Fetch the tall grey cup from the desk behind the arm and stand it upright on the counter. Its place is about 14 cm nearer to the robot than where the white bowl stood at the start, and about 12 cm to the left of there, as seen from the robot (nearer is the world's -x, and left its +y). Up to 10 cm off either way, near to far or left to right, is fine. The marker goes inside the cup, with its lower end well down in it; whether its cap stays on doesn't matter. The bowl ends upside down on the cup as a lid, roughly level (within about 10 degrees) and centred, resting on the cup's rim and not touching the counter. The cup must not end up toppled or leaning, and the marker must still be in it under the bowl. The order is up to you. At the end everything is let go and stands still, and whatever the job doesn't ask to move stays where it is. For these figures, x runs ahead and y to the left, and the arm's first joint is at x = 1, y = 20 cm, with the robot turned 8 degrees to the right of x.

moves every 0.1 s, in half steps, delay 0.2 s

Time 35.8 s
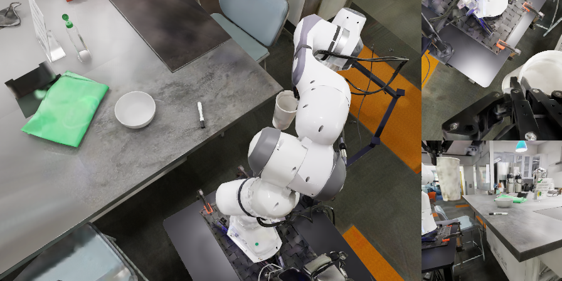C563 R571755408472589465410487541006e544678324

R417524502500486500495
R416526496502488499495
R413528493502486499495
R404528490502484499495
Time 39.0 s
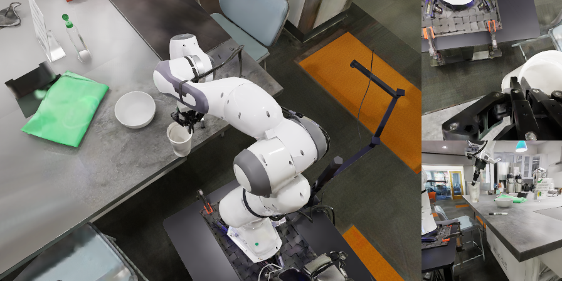C563 R477775397504590457408487463006e535677328

R417524498496486498495
R414526497498486497495
R410528498499484498495
R400528495497482499495
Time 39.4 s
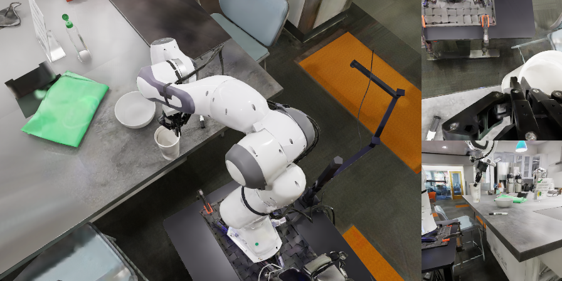C563 R466777395508590458412487455006e530677333

R415526495496486498495
R412528494496486498495
R410530495496484498495
R403530495496482498495
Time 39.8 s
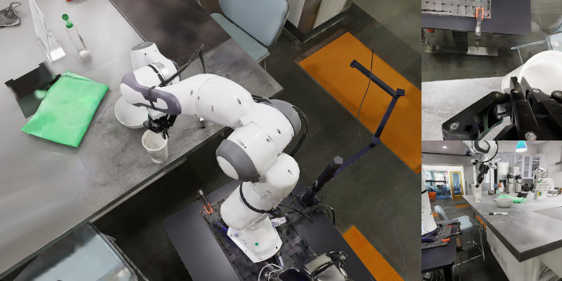C563 R453780393513590459417487445006e523678340

R416528496496486498495
R424528498498486497495
R433526501499488498495
R441524501501490497495
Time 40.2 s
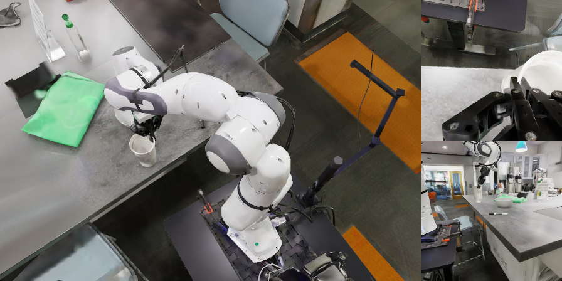C563 R442782392516590460422486439006e517679344

R449522503501490497495
R458522502499490496495
R466522503499492496495
R472520504501492494495
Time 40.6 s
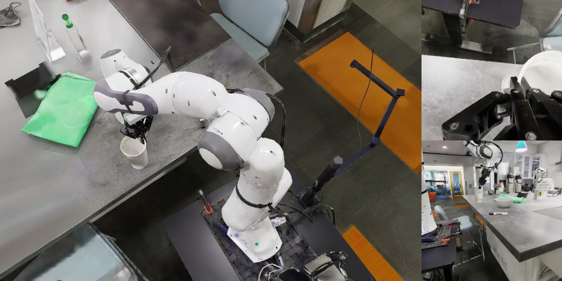C563 R433784391517590460426485435006e511681349

R477520506501492494495
R479518504501492494495
R481518503501492494495
R486518504503494493495
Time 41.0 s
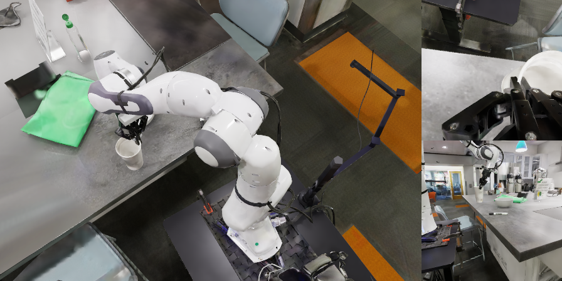C563 R429785390517590460428484433006e509683351

R492516506503494493495
R497516507503496493495
R499514506501496494495
R501514504501496494495
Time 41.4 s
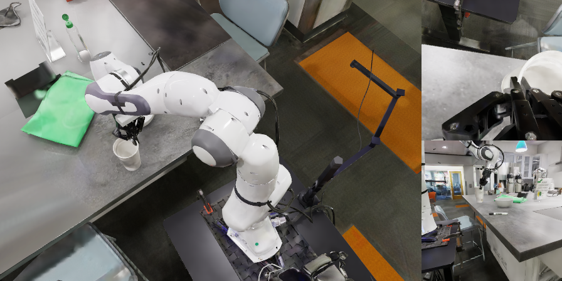C563 R427785390518590461429484432006e507683352

R501514504501496494495
R501512504501496494495
R499508503
hold
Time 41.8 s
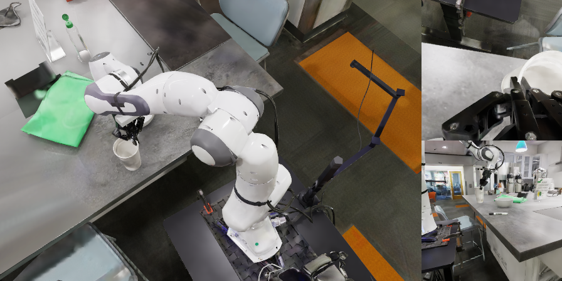C563 R427786391519590461429485431006e506684352

hold
R504496499
R506494498
R506496498
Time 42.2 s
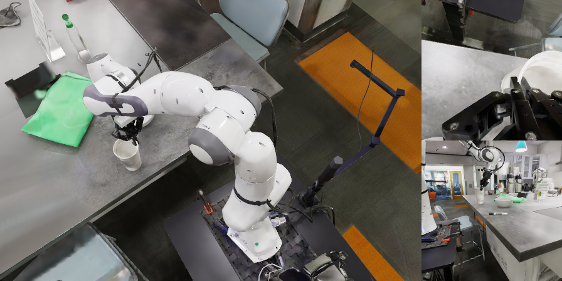C563 R426788391521590462430486430006e505684353

R504498499
R504498499
hold
hold
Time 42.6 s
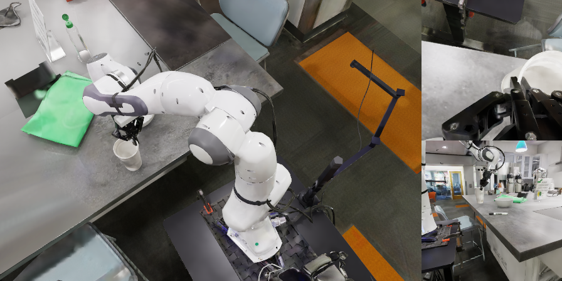C563 R426787391521590461430486430006e505684353

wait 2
R501512497
R502522496
R502530496
R501534497
R497538499
R494534502
R493536504
R492536506
